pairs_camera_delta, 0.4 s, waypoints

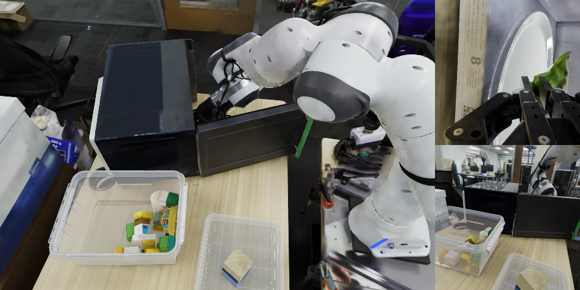R -139 -41 1001, -81 54 21, -46 -39 -79, 15. Camera 849, 0 -60 -80

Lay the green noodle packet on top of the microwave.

position x=+27 y=-26 z=-22 rotation rx=-2.5 ry=-6.3 rz=+4.4 grip=-15
